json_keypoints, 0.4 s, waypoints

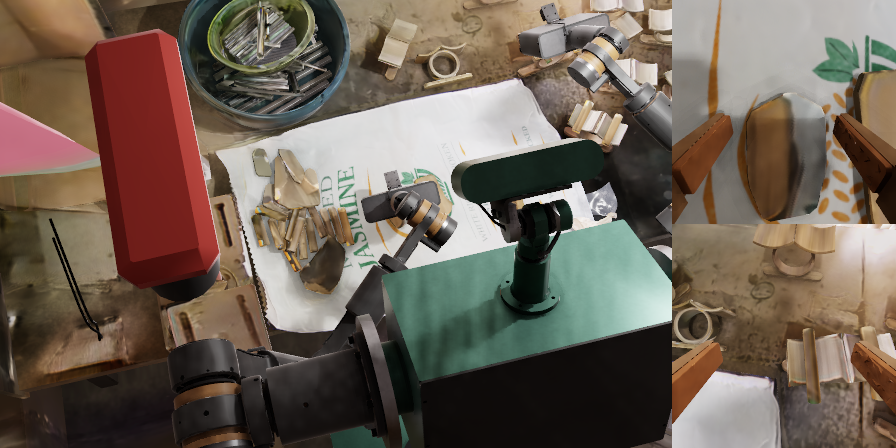R 656 -330 163, 62 8 -78, 12 -99 0, 72. L 426 20 29, 41 -10 -91, 0 -99 11, 58. Camera -146 279 1524, 34 -8 -94, -23 -97 0
{"right": {"points": [581.9, -338.9, 257.4, 650.5, -284.0, 163.6, 661.4, -375.4, 163.2]}, "left": {"points": [376.8, 31.1, 138.5, 425.6, -19.1, 33.6, 425.6, 58.2, 25.3]}}

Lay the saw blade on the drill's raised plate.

{"right": {"points": [581.8, -338.9, 257.1, 650.4, -284.2, 163.4, 661.2, -375.1, 162.9]}, "left": {"points": [376.6, 32.8, 153.1, 425.1, -16.2, 47.9, 425.0, 59.3, 40.0]}}
